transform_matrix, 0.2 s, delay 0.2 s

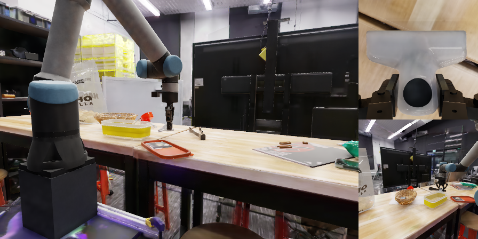R 483 -97 59, 0 0 -100, 92 39 0, 31. Camera -383 -571 211, 89 44 -12, 44 -90 1
matrix: -0.385 0.923 -0.001 0.483 0.923 0.385 0.003 -0.097 0.003 0.000 -1.000 0.059; gripper: 0.031

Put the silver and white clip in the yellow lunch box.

matrix: -0.744 0.668 -0.001 0.454 0.668 0.744 0.002 -0.030 0.002 0.001 -1.000 0.126; gripper: 0.000
